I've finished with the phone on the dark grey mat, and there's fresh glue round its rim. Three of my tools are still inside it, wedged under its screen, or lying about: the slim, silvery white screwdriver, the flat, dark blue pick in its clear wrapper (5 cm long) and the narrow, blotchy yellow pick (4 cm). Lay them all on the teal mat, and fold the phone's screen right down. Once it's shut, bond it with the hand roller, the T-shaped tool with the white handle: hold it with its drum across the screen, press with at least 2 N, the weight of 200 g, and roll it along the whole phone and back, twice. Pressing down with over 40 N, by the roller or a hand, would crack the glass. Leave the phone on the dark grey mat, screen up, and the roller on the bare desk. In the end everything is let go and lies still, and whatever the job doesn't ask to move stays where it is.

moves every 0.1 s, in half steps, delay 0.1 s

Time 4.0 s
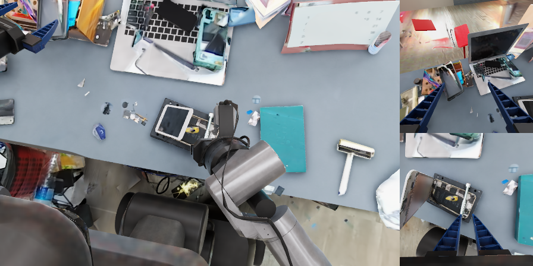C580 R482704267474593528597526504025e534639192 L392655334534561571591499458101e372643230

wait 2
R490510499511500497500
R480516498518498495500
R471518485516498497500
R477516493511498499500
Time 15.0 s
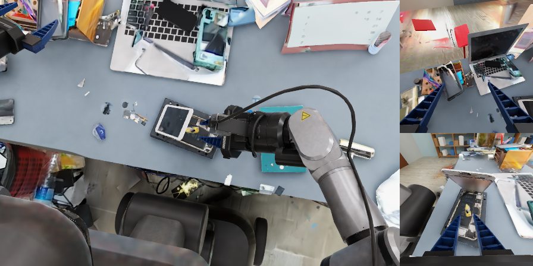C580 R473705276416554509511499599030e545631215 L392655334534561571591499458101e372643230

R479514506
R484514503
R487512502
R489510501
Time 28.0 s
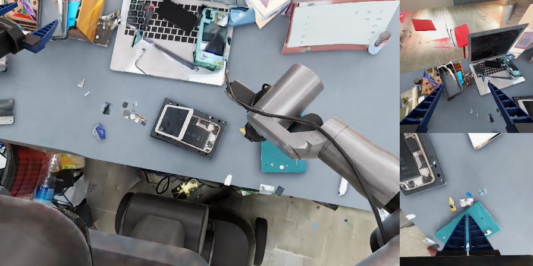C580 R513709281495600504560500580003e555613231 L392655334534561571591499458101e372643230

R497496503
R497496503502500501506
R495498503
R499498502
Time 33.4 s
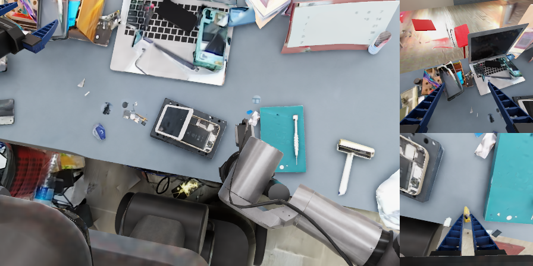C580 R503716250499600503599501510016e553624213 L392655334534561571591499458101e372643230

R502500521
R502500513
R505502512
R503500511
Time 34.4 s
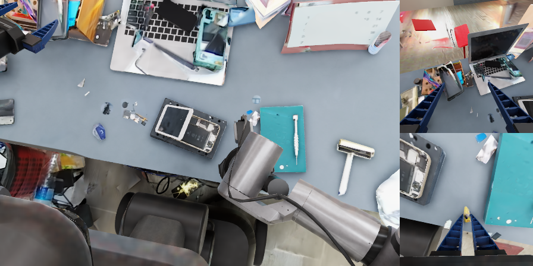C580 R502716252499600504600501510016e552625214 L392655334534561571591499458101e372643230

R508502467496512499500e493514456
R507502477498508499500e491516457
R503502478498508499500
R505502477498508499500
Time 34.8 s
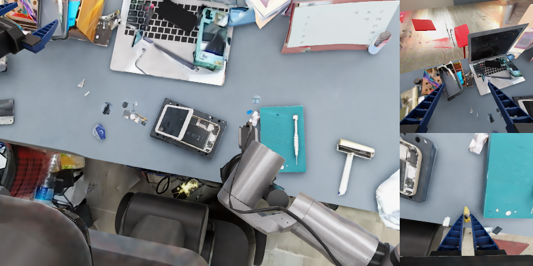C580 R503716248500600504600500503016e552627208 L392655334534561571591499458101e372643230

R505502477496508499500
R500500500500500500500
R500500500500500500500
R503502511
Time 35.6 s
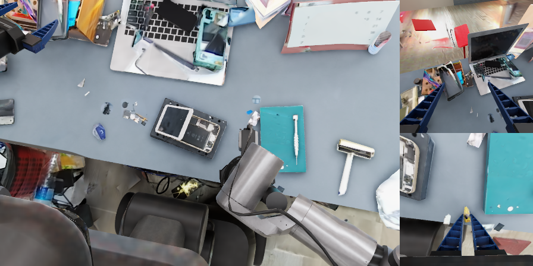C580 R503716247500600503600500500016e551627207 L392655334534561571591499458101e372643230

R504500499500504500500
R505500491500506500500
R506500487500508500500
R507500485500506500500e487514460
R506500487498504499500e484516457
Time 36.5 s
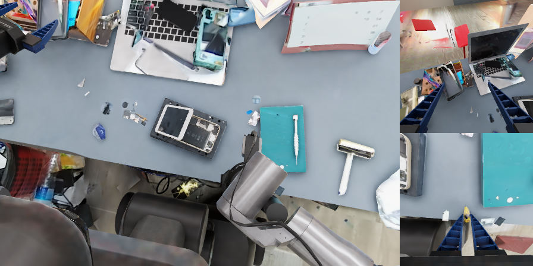C580 R503716243500600503600500494016e549629199 L392655334534561571591499458101e372643230

R506500495e491506482
hold
hold
hold
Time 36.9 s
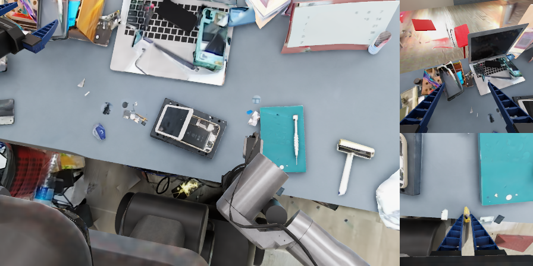C580 R504716242500600502600500492016e548630197 L392655334534561571591499458101e372643230

R502500494
R503500490
R502500492
Re495502490
Re495504490
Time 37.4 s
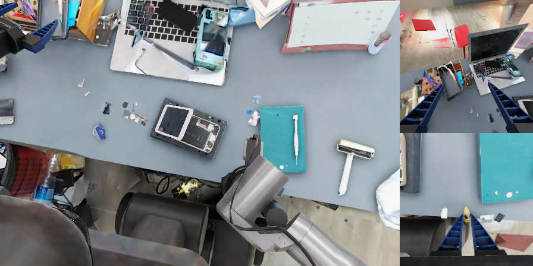C580 R504716241500600502600500492016e548630196 L392655334534561571591499458101e372643230

hold
hold
hold
R502500501500500500514
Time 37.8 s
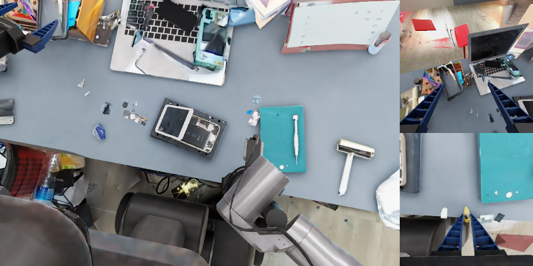C580 R504716241500600502600500492016e547630195 L392655334534561571591499458101e372643230

R500500500500500500508
hold
hold
hold
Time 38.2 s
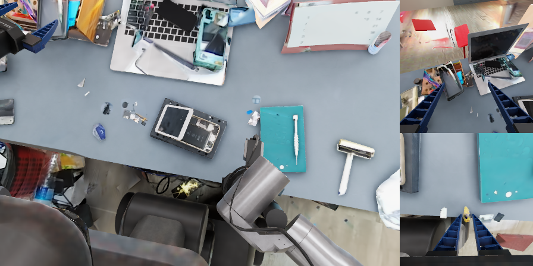C580 R504716241500600502600500492025e547630195 L392655334534561571591499458101e372643230

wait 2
R500500494
R500500487
R499500485
R499500485e493502477
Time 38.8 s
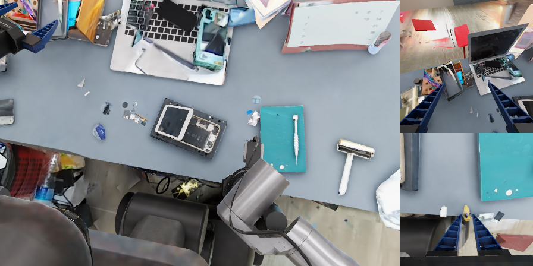C580 R504716240500600502600500492024e547630194 L392655334534561571591499458101e372643230

R499504491e488506479
R497508495
R499510502
R499506504
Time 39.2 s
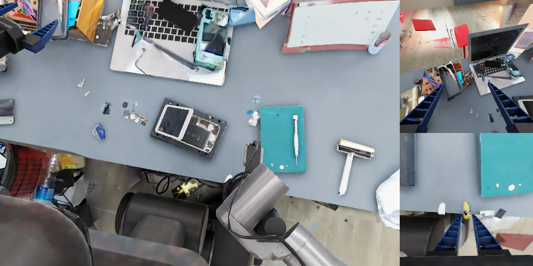C580 R504717238501600502600500492024e546631191 L392655334534561571591499458101e372643230

hold
hold
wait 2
R499500502502500501495
R499500502502500501495
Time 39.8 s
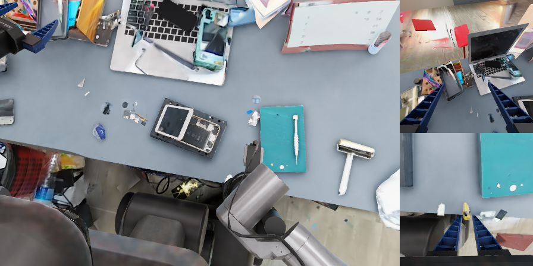C580 R504718238500600502600500492023e546631191 L392655334534561571591499458101e372643230

R501500498500500500494
R501500498500500500494
R501500498500500500494
R501500498500500500494
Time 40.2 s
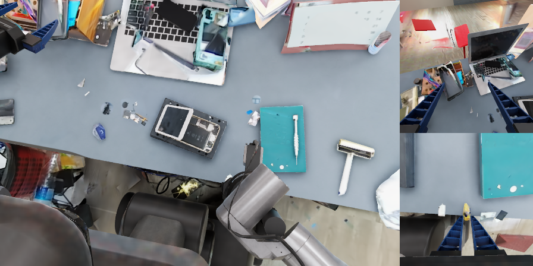C580 R504718238500600503600500492015e546631191 L392655334534561571591499458101e372643230

R501500498500500500495
R500500500500500500495
R500500500500500500507
hold
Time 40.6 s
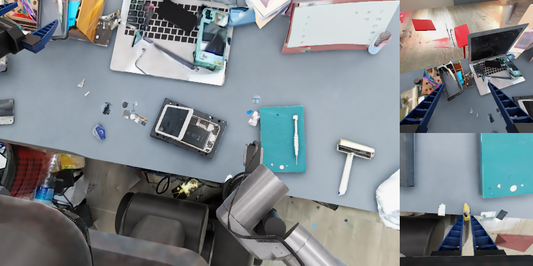C580 R504718238500600503600500492015e546631191 L392655334534561571591499458101e372643230

hold
hold
R500488500
R500478500
R508466509503496499500
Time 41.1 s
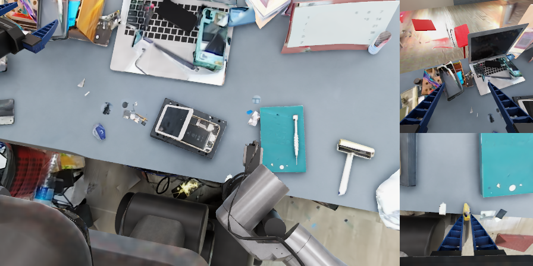C580 R503717238500600503600500492015e546630191 L392655334534561571591499458101e372643230

R515458518506494500500
R526462531509490499500
R535470536507488498500e524480510
R540482546506488500500
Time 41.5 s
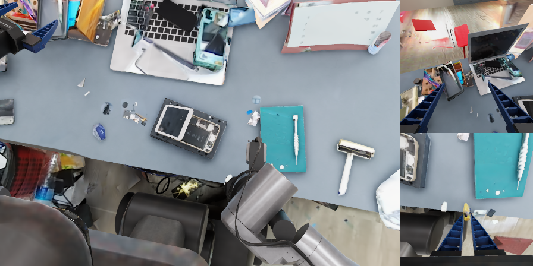C580 R507710241500600506600500498015e550627192 L392655334534561571591499458101e372643230

R544492552504488499500
R547498549505488497500
R539496544504490499500
R531498533503492499500e528470532
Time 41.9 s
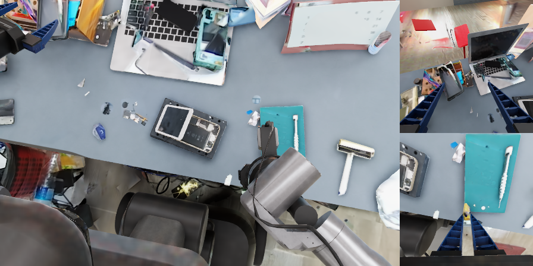C580 R514708250499600509600500507015e555623196 L392655334534561571591499458101e372643230

R526500529503494499500e525472533
R522504522501492498500
R515504518503494499500
R512504514
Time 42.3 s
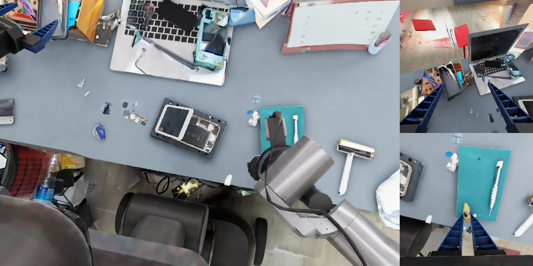C580 R519708255499600510599500512015e559619200 L392655334534561571591499458101e372643230

R511504512500498500500
R508502509e509488518
R504504508e508488515
R503508503
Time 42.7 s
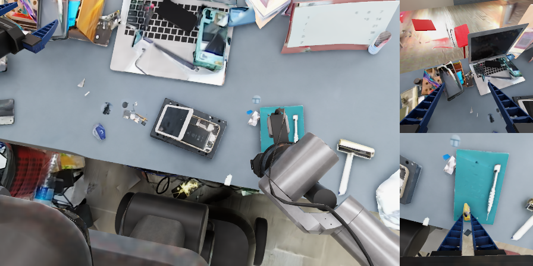C580 R520709256499599510599500513015e559618202 L392655334534561571591499458101e372643230

R501512503
R499510504
R497504503
R497500503
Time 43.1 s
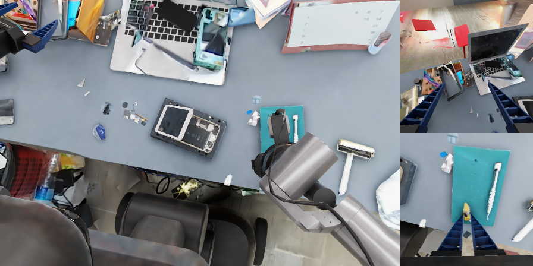C580 R521711256499600510599500513015e560618203 L392655334534561571591499458101e372643230

R497500503500498500515
R497500503500498500515
R499500502500500500509
R500500500
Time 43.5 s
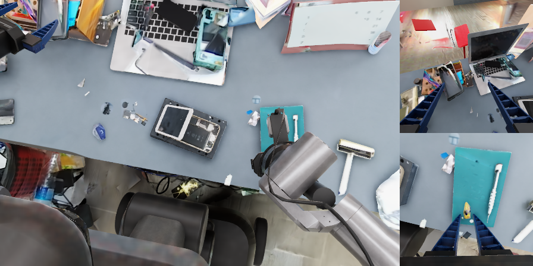C580 R521711257499599510599500514029e560618203 L392655334534561571591499458101e372643230

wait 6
R495474503502496501500
R488448505504494501500
R476440515508486501500
R462446519512478502500
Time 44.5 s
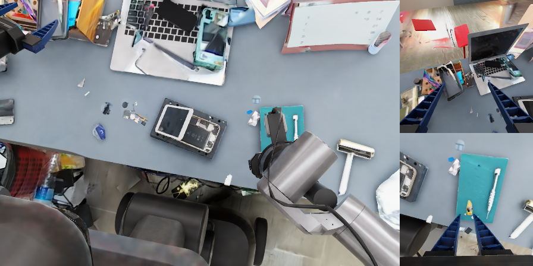C580 R518705257498599511598500517029e561616203 L392655334534561571591499458101e372643230

R455450523511474504500
R454454519510474503500e509482532
R452456520510474503500e509482538
R452456520510472503500
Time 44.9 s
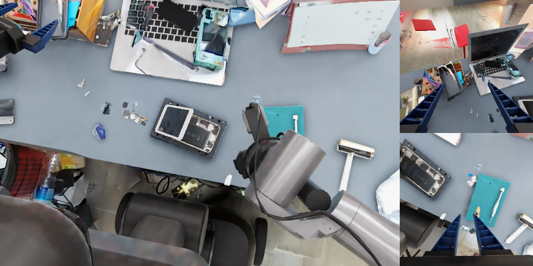C580 R509695261493598518594501534029e562614208 L392655334534561571591499458101e372643230

R451456522509472505500
R447458521509474505500
R443462522508474507500
R438464522506472506500e494488551
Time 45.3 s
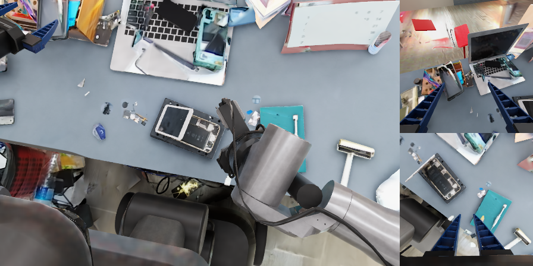C580 R499687265486597522586501552029e562612215 L392655334534561571591499458101e372643230

R440466525508472507500e495484555
R439468527510470507500
R438474524508470509500
R436476524508472509500
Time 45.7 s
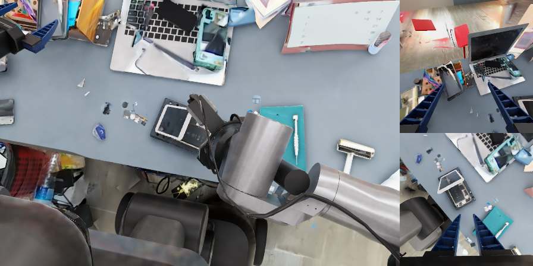C580 R486680270477595522573502568029e560611224 L392655334534561571591499458101e372643230

R442482524510476509500
R450488520508478509500e490492532
R462492515506484506500e492488531
R480494510504490501500
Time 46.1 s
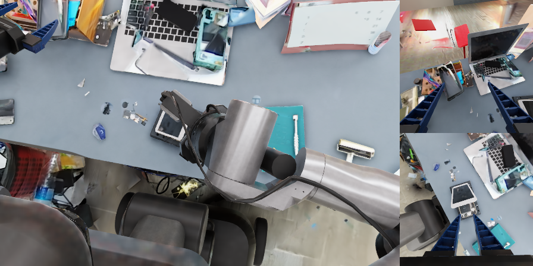C580 R475677274467592523561502580029e557612230 L392655334534561571591499458101e372643230

R481498507503492503500
R479500508505492504500
R479500506505492504500
R484500505503492503500
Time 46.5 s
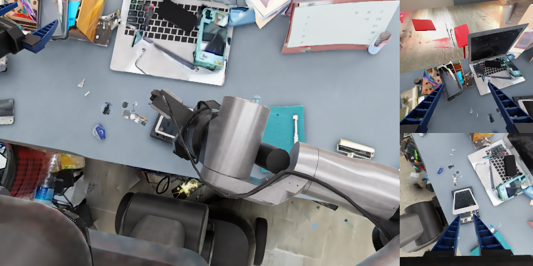C580 R471676276464590524556501583029e555611232 L392655334534561571591499458101e372643230

R488500505502494501500
R486498504502494501500
R486498504503494503500
R488500505503496503500
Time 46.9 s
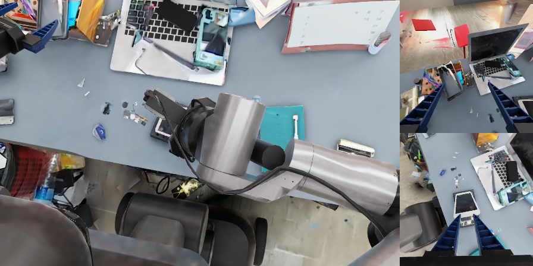C580 R468676277461589524552500586029e554612234 L392655334534561571591499458101e372643230

R491502501
R494502498
hold
hold
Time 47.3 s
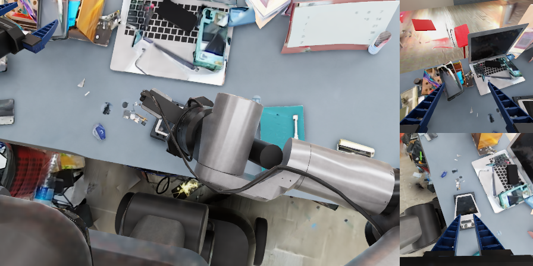C580 R466676277460588524551499586029e554613234 L392655334534561571591499458101e372643230

hold
R500518500500492500500
R499532502499486497500
R503540499497486497500
R498538499499486497500
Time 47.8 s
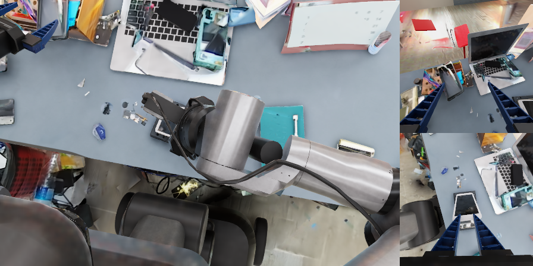C580 R466680277460589521545499590029e553613234 L392655334534561571591499458101e372643230

R507532498498492499500
R510522495
R519522492
R522524490
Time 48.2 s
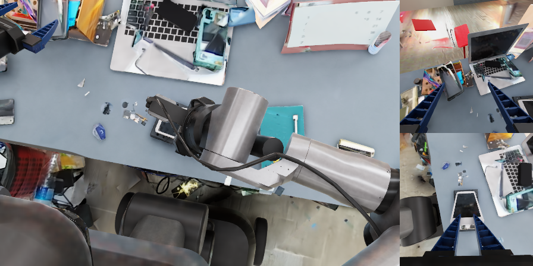C580 R467686277459589518540499592029e553614233 L392655334534561571591499458101e372643230

R525528489
R525530489
R525532489
R522532490
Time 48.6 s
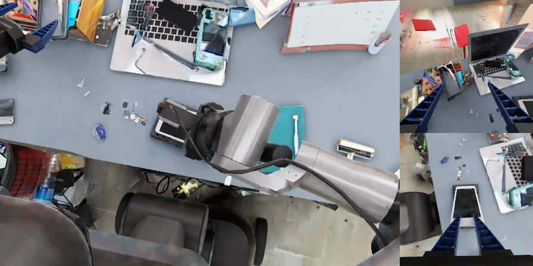C580 R471691275459589518540499592029e555614230 L392655334534561571591499458101e372643230

R522532490
R519532492
R518534491e501514477
R515534492e498514479
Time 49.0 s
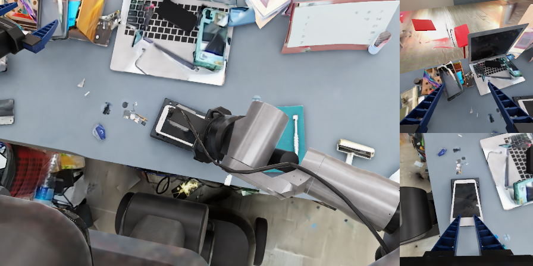C580 R475697274459589518540499592029e556615227 L392655334534561571591499458101e372643230

R506520495
R503516497
R503518497
R504520495
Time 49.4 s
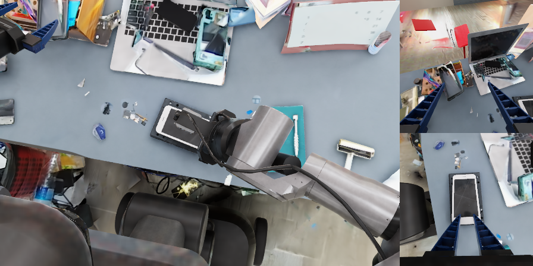C580 R477701274459589518540499592029e556616224 L392655334534561571591499458101e372643230

R503514497
R501512496
R501512496
R499514496
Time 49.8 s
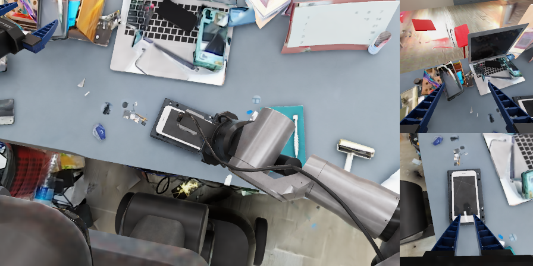C580 R478704273459589518540499592029e556617224 L392655334534561571591499458101e372643230

R501514496
R499510496
R499504497
hold
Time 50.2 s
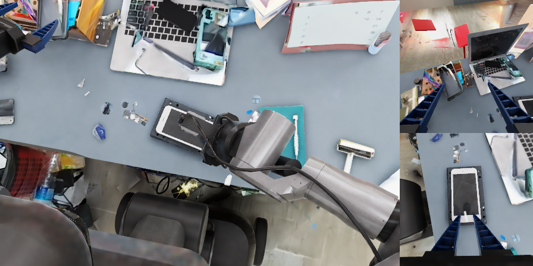C580 R478706273459590518540499592029e556618223 L392655334534561571591499458101e372643230

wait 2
R504476499499502502500 L504502474499514508492
R511452499 L508502450500528515492
R541458505496510511500 L504504440499530516489e430470463
R560474509491518520500 L504506442498530518492e422462462
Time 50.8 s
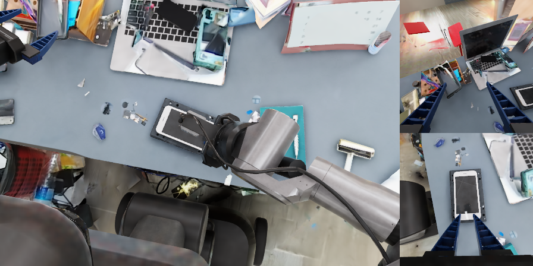C580 R479701272456588517541502591029e558614222 L393655327539563567584505446093e368642227

R582490507488524517500 L504514440496532520490
R578492504491526516500 L506514443496532518493
R577494502493526515500 L507514446496532518491e441456475
R578496500493528515500 L506516447498532518493e435448475
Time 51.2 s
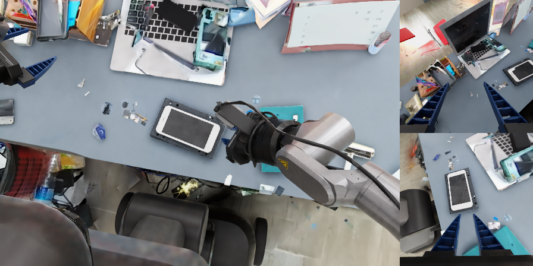C580 R492698273447582519554516583029e565604216 L395657316545570556568514428080e356635221

R578496498493530515500 L504522447498534518491
R579496496493530515500 L506522449496532518493
R578496493494532513500 L506524454496530518489e456452494
R578498493496534511500 L508524454497532516492e450442499
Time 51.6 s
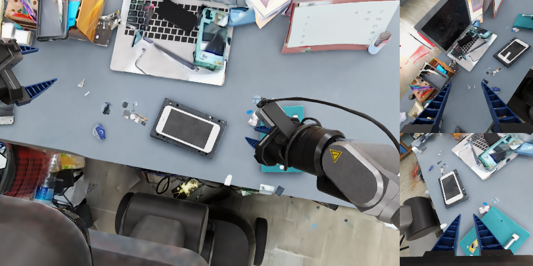C580 R506696272441576527566526570029e568600207 L396660306547576544547521414068e347627218

R575498490496534511500e500502435 L505532451495534517489
R576498486496534511500e495504436 L508530456496532518492
R572498485498534514500 L508532461496532518494e470456516
R573500483498536512500 L508534461496532518500e466448523
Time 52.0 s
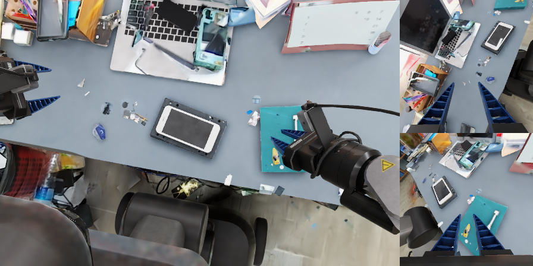C580 R521695271442571540578534552029e568599195 L398666297546583531523523405056e340619219

R571502483501536511500 L505538459495532517500
R569502480501536511500 L506538462496534518500
R568502478500538513500 L506540468496532518500
R570500478503538511500 L507542471496532518500e490474539
